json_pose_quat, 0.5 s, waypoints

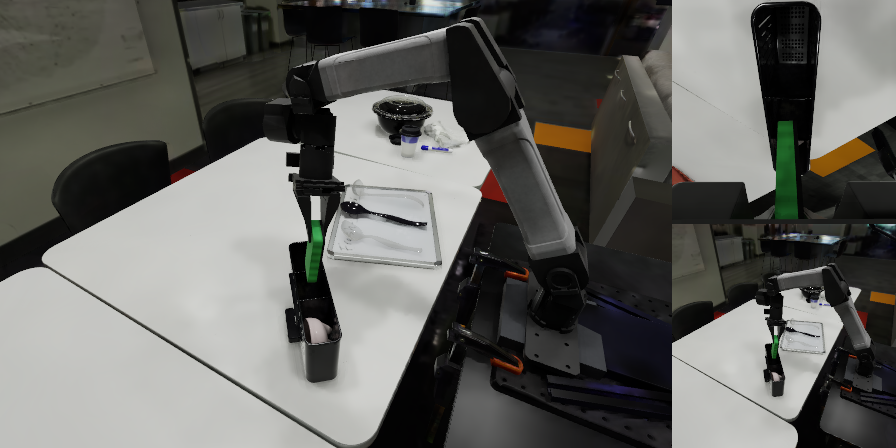R 381 77 228, -8 34 -94, -82 -56 -13, 17. Camera 152 490 591, 34 -74 -58, -90 -43 1
{"arm": {"position": [0.381, 0.077, 0.228], "rotation": [0.133, -0.876, 0.449, 0.116], "gripper": 0.017}}

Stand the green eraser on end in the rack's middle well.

{"arm": {"position": [0.390, 0.078, 0.176], "rotation": [0.099, -0.870, 0.457, 0.156], "gripper": 0.000}}
